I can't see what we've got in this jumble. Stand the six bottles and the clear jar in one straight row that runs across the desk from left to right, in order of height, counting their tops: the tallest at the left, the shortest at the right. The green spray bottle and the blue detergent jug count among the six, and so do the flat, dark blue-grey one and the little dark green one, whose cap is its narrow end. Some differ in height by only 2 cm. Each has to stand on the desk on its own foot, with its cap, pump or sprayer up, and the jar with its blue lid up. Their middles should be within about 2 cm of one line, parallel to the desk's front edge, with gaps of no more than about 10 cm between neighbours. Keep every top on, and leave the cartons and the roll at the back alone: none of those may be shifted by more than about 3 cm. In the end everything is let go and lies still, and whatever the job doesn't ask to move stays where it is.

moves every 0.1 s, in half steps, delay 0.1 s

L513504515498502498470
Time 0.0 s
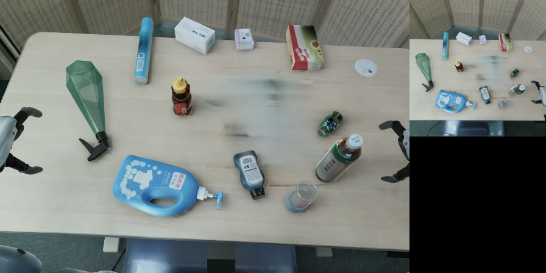C562 R600663323440574530501464593101e622583248 L413648322539583539493460591099e388575254

L526506531496502496470
L542508546494504496490
L549510551492506494500
L544508544492506494500
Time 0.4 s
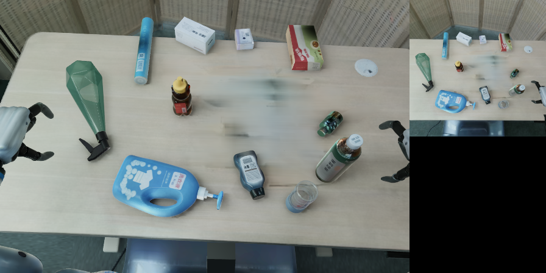C562 R600663323440574530501464593101e622583248 L418650329541584535494464593069e388575258

L542508544492506496500
L545510552490506495500
L551510555490506495500
L532504532494504498500
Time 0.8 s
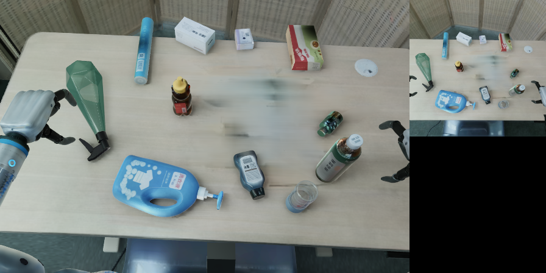C562 R600663323440574530501464593101e622583248 L427652339546585528496471596069e390574266

L534506532492504496500
L540514544486504495500
L551510553486506495500
L528504533494504498500
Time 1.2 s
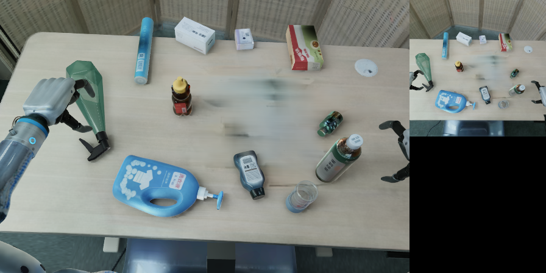C562 R600663323440574530501464593101e622583248 L435655347549585519498479598069e393573274

L530504532492504498500
L538514544486502497500
L553510555486504497500
L553510553486504499500
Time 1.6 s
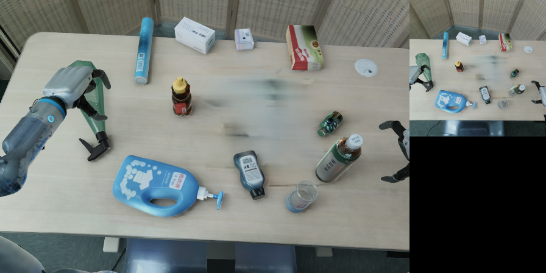C562 R600663323440574530501464593101e622583248 L442657355551585511499488599069e397572282

L555510551488504499500
L555510551488502499500
L536506530494502498500
L538502530498500498500
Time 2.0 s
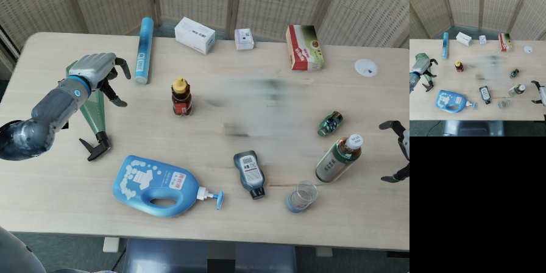C562 R600663323440574530501464593101e622583248 L452659365552585503500496600069e405571292

L544510540494498500500
L559508549494500500500
L536504528
L533506526
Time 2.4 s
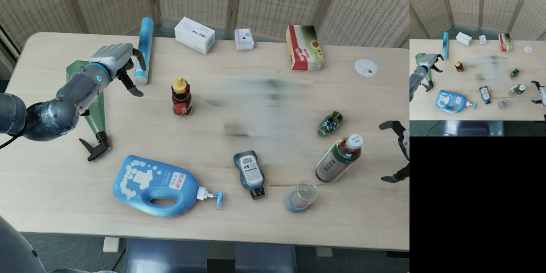C562 R600663323440574530501464593101e622583248 L460660372552585501500500600069e412572299

L538510532500498502500
L544506532500498502500
L535504526
L523504521
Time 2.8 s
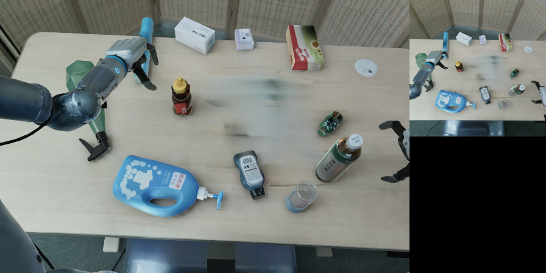C562 R600663323440574530501464593101e622583248 L467661378551586501498500600069e419574304

L519508513500498502500
L515510509
L517508509
L510508507
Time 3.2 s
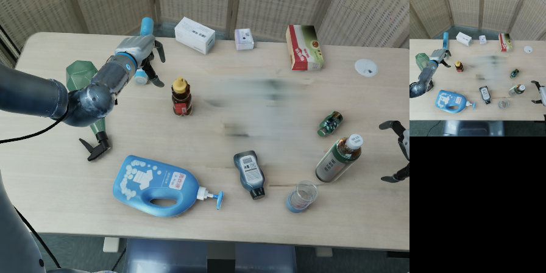C562 R600663323440574530501464593101e622583248 L471663381551586502497500600069e424575306

L510508505
L510508505
L510508507
L508508506
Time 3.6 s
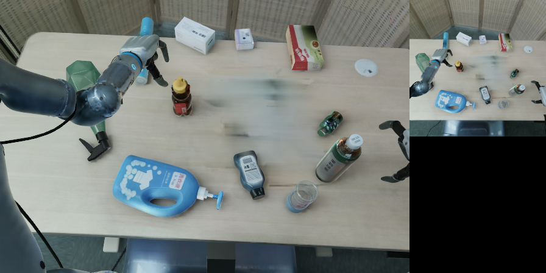C562 R600663323440574530501464593101e622583248 L473664383551586502497500600069e426577307

L504504502
hold
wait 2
L512524501
L522542501
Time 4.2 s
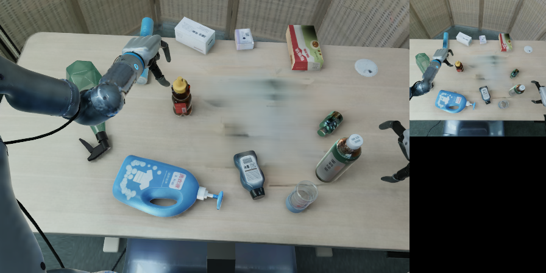C562 R600663323440574530501464593101e622583248 L475665383550586502497500600069e427578308

L520536497
L514526499
L512524503
L516526499
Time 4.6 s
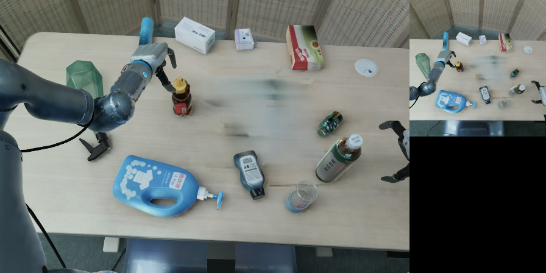C562 R600663323440574530501464593101e622583248 L478672383550586502497500600069e430584308

L512522499
L510516501
L508512502
L508512500
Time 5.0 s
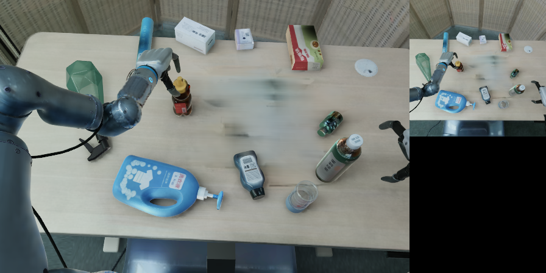C562 R600663323440574530501464593101e622583248 L480676383550586502497500600069e433588309

L506512500
L506512502
L506510502
L504506500
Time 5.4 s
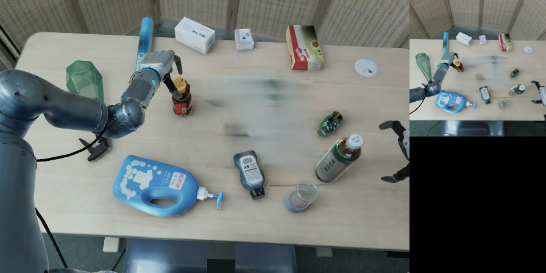C562 R600663323440574530501464593101e622583248 L481678383550586502497500600069e434591309

hold
hold
hold
L500502500500498500460
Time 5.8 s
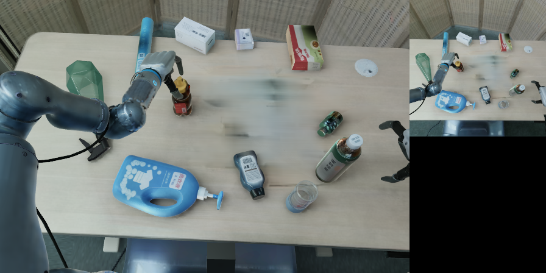C562 R600663323440574530501464593101e622583248 L482679383550586502497500600069e435591309

L500502500500498502460
L500500500500500502460
L500498500500500500466
L500498500500500500466
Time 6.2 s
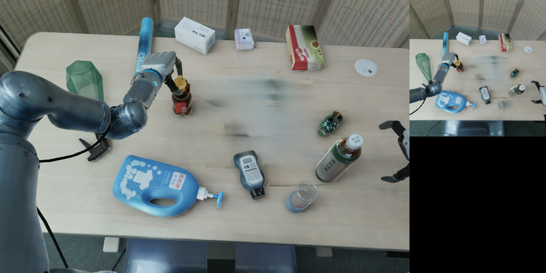C562 R600663323440574530501464593101e622583248 L482679383550587502497500600038e435591309

L500498500500500500466
L498480500
L498464502
L500440506
L500428508
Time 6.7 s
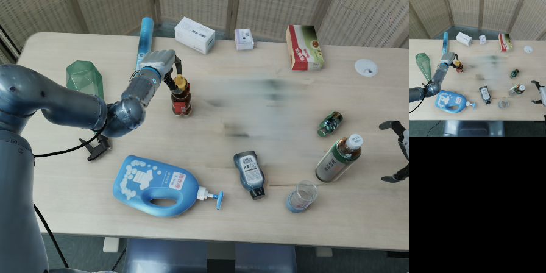C562 R600663323440574530501464593101e622583248 L482675382550587500497501600038e434587309

L502452508
L500480508
L502496502
L502496502
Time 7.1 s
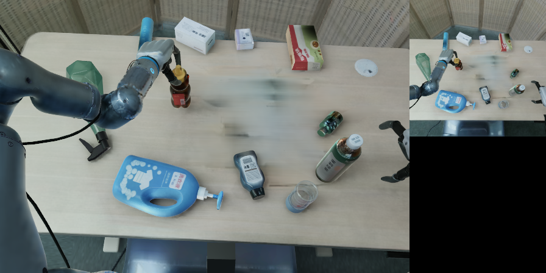C562 R600663323440574530501464593101e622583248 L482668383550587501497500600038e433581310

L502496502
L502494502
L500494502
L500496504
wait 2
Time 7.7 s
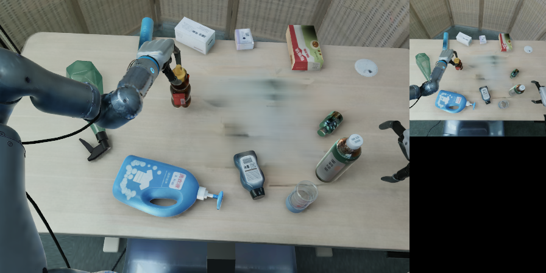C562 R600663323440574530501464593101e622583248 L482668383550587502497500600038e433581310

hold
hold
L510492491
L519482485
L539490472500504500490
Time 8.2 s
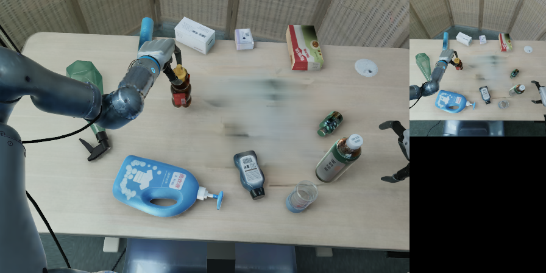C562 R600663323440574530501464593101e622583248 L483667382550587501497500600038e433580310

L550504465
L542514468
L544516466498504498490
L548516465
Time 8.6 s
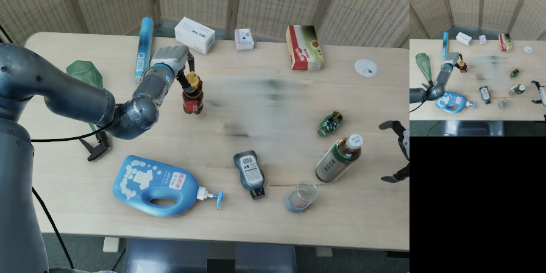C562 R600663323440574530501464593101e622583248 L491667376550587501499500600038e438581311

L556518461498504498490
L558518457
L556516457
L554514459500504498490
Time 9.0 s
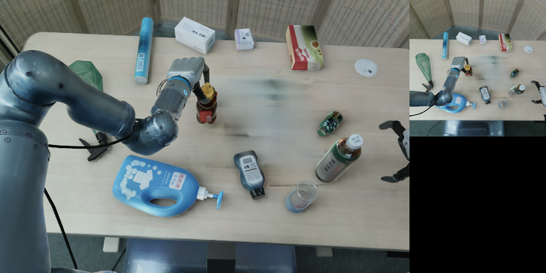C562 R600663323440574530501464593101e622583248 L502670369550586500500500600038e444585311

L550512457
L544510460
L542510462
L534508468
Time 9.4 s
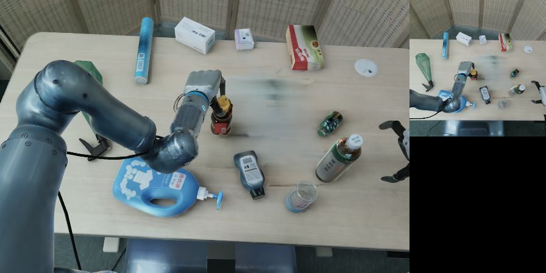C562 R600663323440574530501464593101e622583248 L512672361551586499502500600038e451589311

L523512479
L515518483
L509518489
L508514492
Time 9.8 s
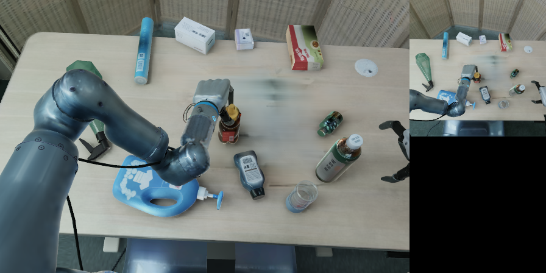C562 R600663323440574530501464593101e622583248 L516675357551586499502501600038e455592310

L508510494
L506508496
L502510498
L500512500
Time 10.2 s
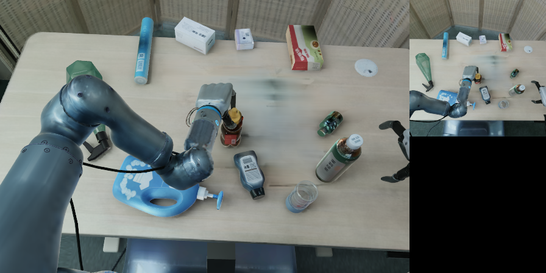C562 R600663323440574530501464593101e622583248 L517677356551586499502500600038e456594310

L498514498
L498510498
L498506498
hold
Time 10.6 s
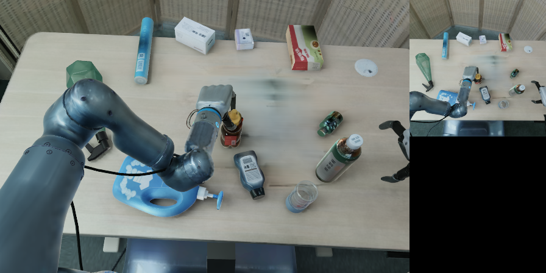C562 R600663323440574530501464593101e622583248 L517678356551586499502500600038e457596309

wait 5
L500500500498500500539
L500500500498500500539
L500498502500500500527
L500502498500500500506
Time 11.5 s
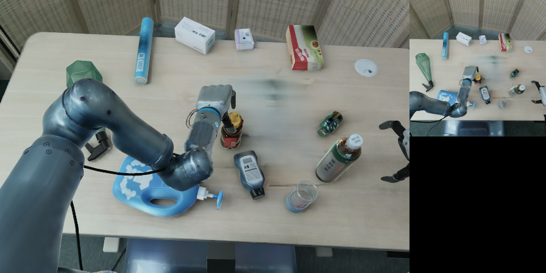C562 R600663323440574530501464593101e622583248 L517679356551586498502501600063e456596309

hold
L500504498
hold
L490486499
L480470499
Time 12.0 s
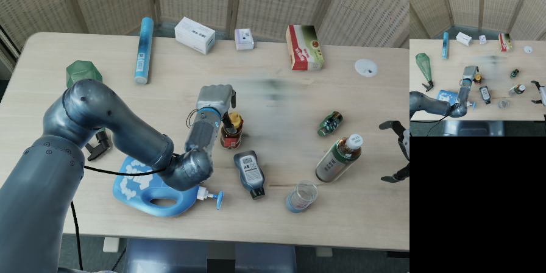C562 R600663323440574530501464593101e622583248 L517678356551586498502501600065e456595310

L464448498500502502500
L453436490500504502500
L450454473500510504500
L452480455498518508500
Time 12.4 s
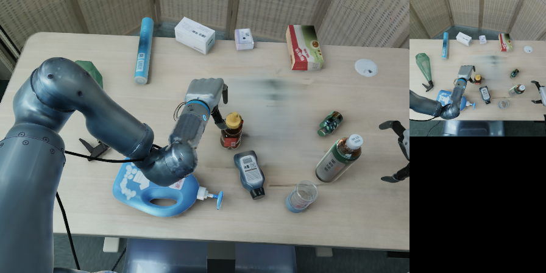C562 R600663323440574530501464593101e622583248 L510669353550587496505501600065e448587312

L459496454497516510500
L466510456499512510500
L469524450499514510500
L471532449497512510500
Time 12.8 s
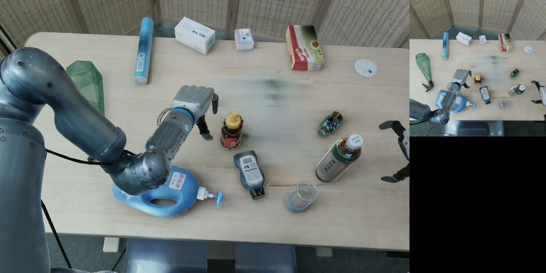C562 R600663323440574530501464593101e622583248 L502669344543590490516503599065e442583311

L475538451497510512500
L479544449497510514500
L481542451497510512500
L485542451497510514500
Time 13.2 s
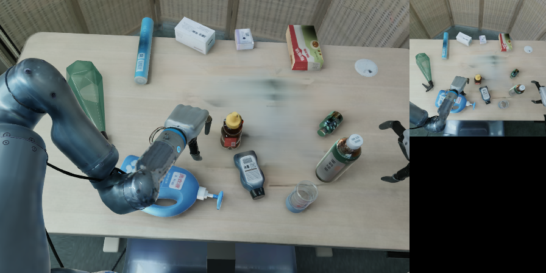C562 R600663323440574530501464593101e622583248 L497677334534593485523507597065e441587311

L487542451497508518500
L491538452495508516500
L500528458495506516500
L502520466495504518500
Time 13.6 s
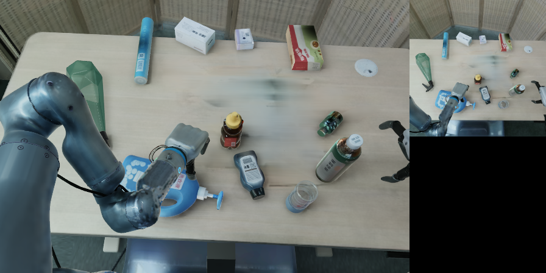C562 R600663323440574530501464593101e622583248 L494685325521596481528513595065e445593310

L510512469495504514500
L509508477497504512500
L507508486498502508500
L508508492
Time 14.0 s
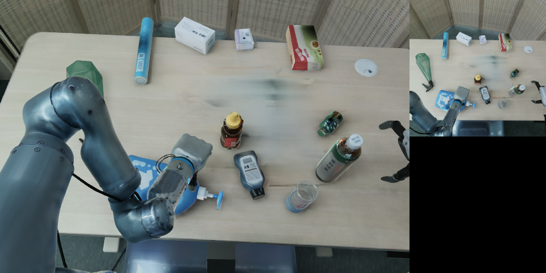C562 R600663323440574530501464593101e622583248 L495688319509597478528519594065e452595310

L506510492500500504500
L506510492498502504500
L506510492498502504500
L506510494
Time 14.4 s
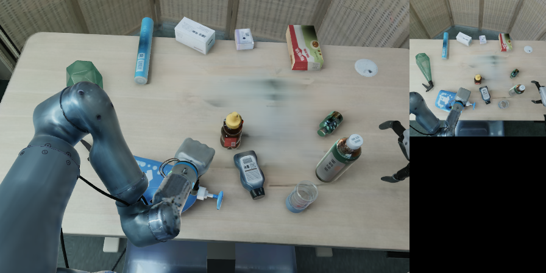C562 R600663323440574530501464593101e622583248 L495690318506597477528520594065e454596309

L506506496
hold
hold
hold
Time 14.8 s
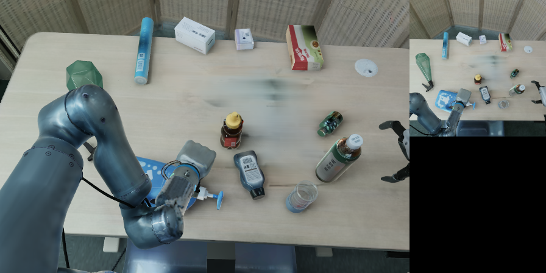C562 R600663323440574530501464593101e622583248 L496691317505597477528521594065e456598309

hold
L504520496500500500492
L506536492500500500492
L503532488
L501526490
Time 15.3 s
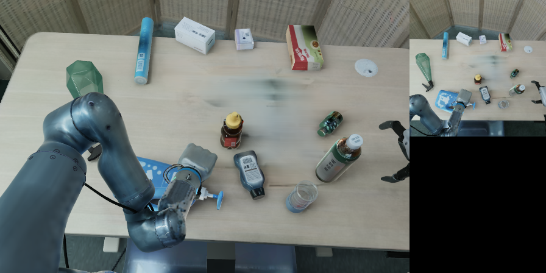C562 R600663323440574530501464593101e622583248 L497695316505597477528520594064e457601307

L502526494
L502526492
L502522494500498500500
L502516494
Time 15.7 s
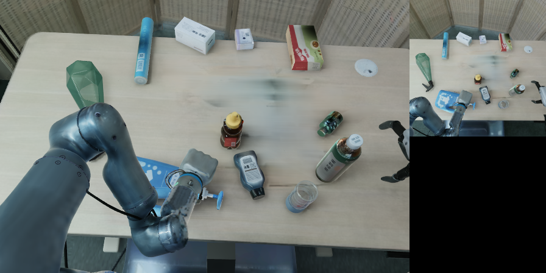C562 R600663323440574530501464593101e622583248 L497700315505597477528520594064e458605306

L500514494
L500514496
L500516496
L502514496
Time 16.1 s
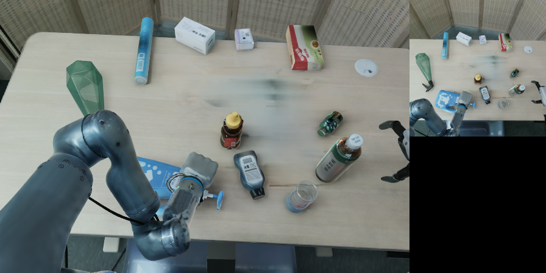C562 R600663323440574530501464593101e622583248 L498703314505597478528520594064e458607304

L500508496
L500504498
hold
hold
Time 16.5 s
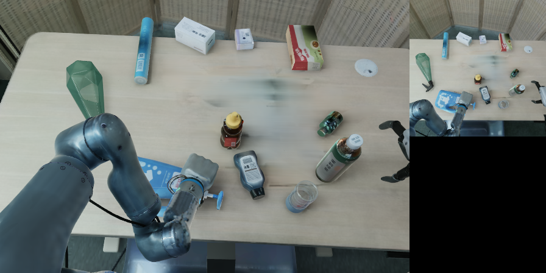C562 R600663323440574530501464593101e622583248 L498704314505597478528520594064e459608304

hold
hold
L500500498498500500460
L500500498500500500460
L500500500500500500468
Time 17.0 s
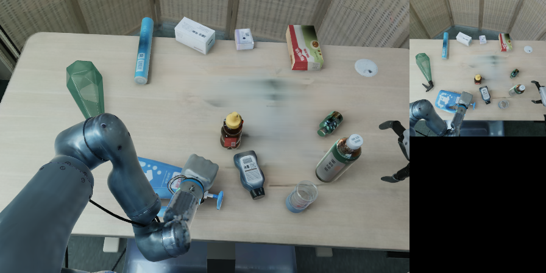C562 R600663323440574530501464593101e622583248 L498704314505597477528521594033e458608304

L500500500500500500473
L500500500500500500473
L498500502500500502473
L500496502498498494490
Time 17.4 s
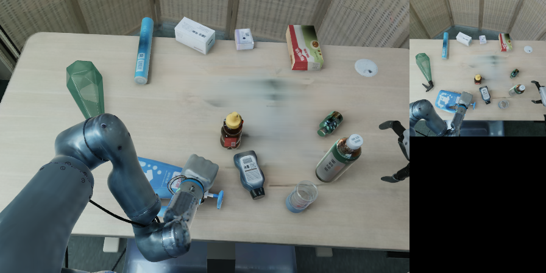C562 R600663323440574530501464593101e622583248 L498704314505597477528521594031e458608304

L504490502497498486490
L502472504495498480490
L502456504493498474490
L497444510492496470490
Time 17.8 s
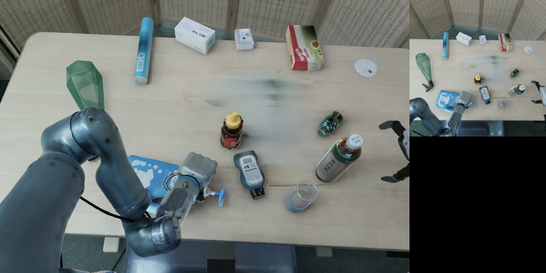C562 R600663323440574530501464593101e622583248 L499700314517595474528520594031e452605305

L493440510492496470490
L489440515492494468490
L487440517494494468490
L479444517494492470490
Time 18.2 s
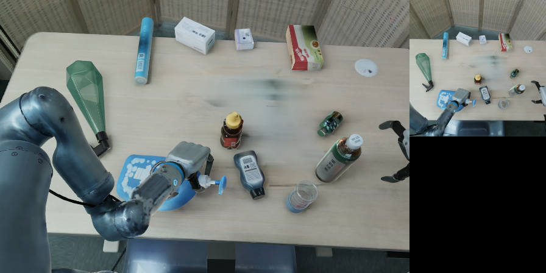C562 R600663323440574530501464593101e622583248 L499688317541586471529518594031e437597307

L477446517494492468490
L473450519494492468490
L471452520496492470490
L467454520496492470490
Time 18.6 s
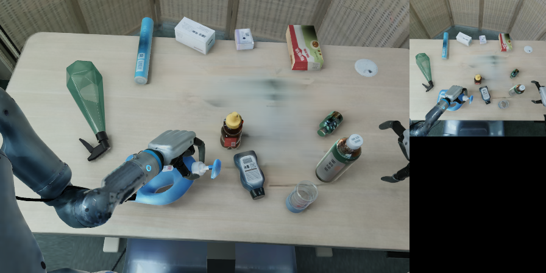C562 R600663323440574530501464593101e622583248 L495676321563572470528515595031e422590303

L463456520496492470490
L459462520499490472490
L459462520501490472490
L459466518501492472490
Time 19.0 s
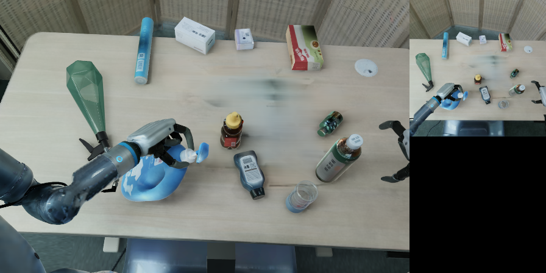C562 R600663323440574530501464593101e622583248 L489666324580553473524512596031e409586296

L457468516501492472490
L453472515503490472490
L453474515504490470490
L453478513502490470490
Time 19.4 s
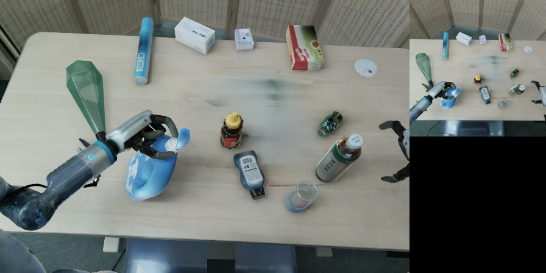C562 R600663323440574530501464593101e622583248 L481659327592532479520507598031e402587288

L452482509502492470490
L450486509504492470490
L448490507506492470490
L446492507506492470490
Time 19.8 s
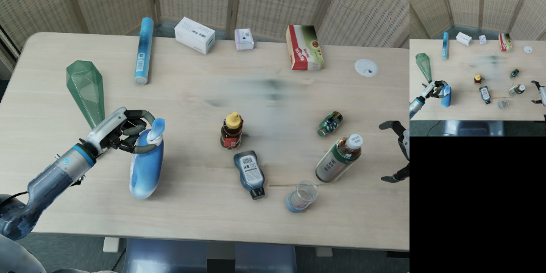C562 R600663323440574530501464593101e622583248 L470655329598509485515503599031e400594282

L448496509505492472490
L468498506503496484490
L476500505505496488490
L472496507505496484490
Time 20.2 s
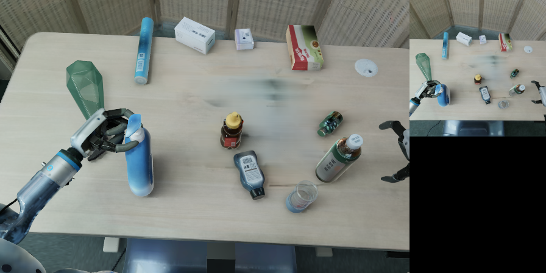C562 R600663323440574530501464593101e622583248 L461654331599492490510499599031e401602278

L480500505503496490490
L494488502
L500474500
L498464502
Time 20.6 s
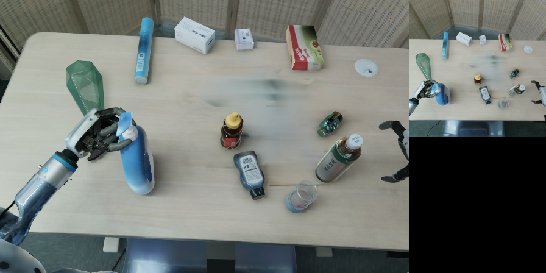C562 R600663323440574530501464593101e622583248 L458653331599486491508497600031e401605276

L500462504
L500476504
L500490502
L500496502
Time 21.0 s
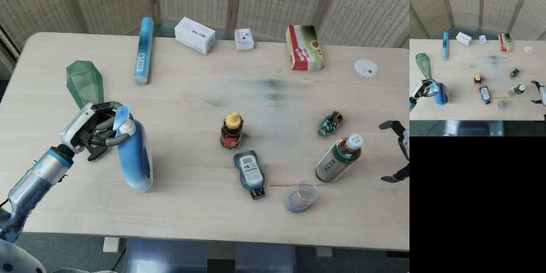C562 R600663323440574530501464593101e622583248 L458647331599486492508497600031e399600277

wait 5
L501494512500498500490
L499488522500494500490
L496494546500492500490
L493504564498492500490
